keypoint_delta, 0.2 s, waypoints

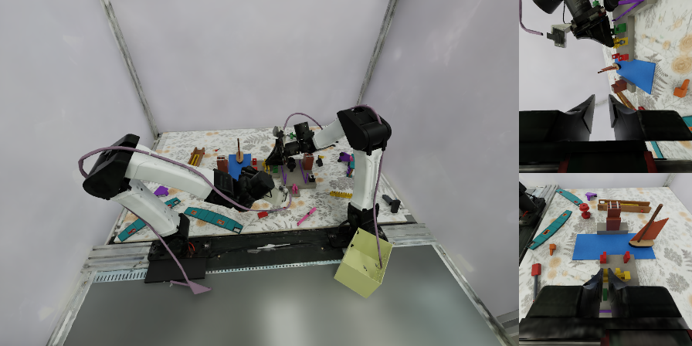R 35 614 726, -96 26 -5, -6 -1 100, 9. L -33 525 558, 25 34 90, -18 94 -31, 30. Camera 707, 0 69 73, 100 0 0

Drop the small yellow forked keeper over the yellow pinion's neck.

R500505499499501508500501491 L499500500500504499502496502
